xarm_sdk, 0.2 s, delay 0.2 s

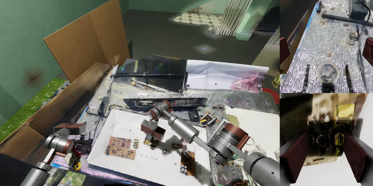R 481 -90 33, 1 0 -100, 52 85 0, 38. L 557 412 114, 74 0 -68, -1 -100 -1, 84. Base. Camera 62 -2 922, 70 -1 -72, -1 -100 0
right.set_servo_cartesian([481.3, -89.8, 32.9, 179.9, 0.4, 148.6])
right.set_gripper_position(387)
left.set_servo_cartesian([556.6, 411.9, 113.5, -178.9, -47.4, -1.3])
left.set_gripper_position(850)
base.move(0.0, 0.0, 0.0)

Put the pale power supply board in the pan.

right.set_servo_cartesian([481.7, -89.6, 30.9, 179.8, 0.4, 148.6])
right.set_gripper_position(491)
left.set_servo_cartesian([556.7, 411.9, 113.8, -179.0, -47.5, -1.2])
